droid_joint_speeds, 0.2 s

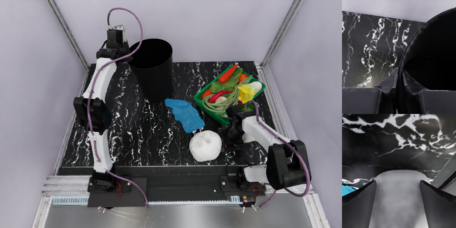R joints 11 75 41 -57 -5 94, 175 -218 46, -2 8 -100, -99 -12 1, 69. L joints -8 121 124 -38 -5 -14, 576 239 249, 82 -2 -57, 8 -99 14, 6. Camera -183 8 936, 52 1 -86, 0 -100 -2

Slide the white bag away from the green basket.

[0.00, 0.00, 0.00, 0.00, 0.00, 0.00, 0.20, 0.00, 0.01, 0.01, 0.00, 0.00, 0.00, 1.00]
